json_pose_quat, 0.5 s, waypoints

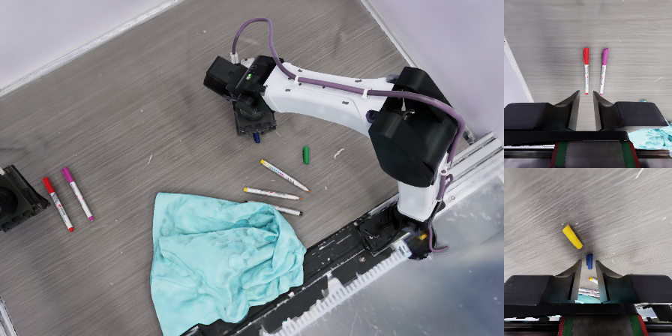R 348 -127 20, 16 -7 -98, -37 -93 1, 32. L 428 348 94, 39 0 -92, 0 -100 0, 29. Camera 157 2 752, 16 -10 -98, -53 -85 0
{"right": {"position": [0.348, -0.127, 0.020], "rotation": [0.021, 0.978, -0.187, 0.087], "gripper": 0.032}, "left": {"position": [0.428, 0.348, 0.094], "rotation": [0.001, 0.980, 0.002, 0.198], "gripper": 0.029}}

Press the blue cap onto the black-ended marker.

{"right": {"position": [0.346, -0.128, 0.015], "rotation": [0.023, 0.979, -0.187, 0.083]}, "left": {"position": [0.437, 0.349, 0.107], "rotation": [-0.003, 0.975, 0.005, 0.221], "gripper": 0.030}}
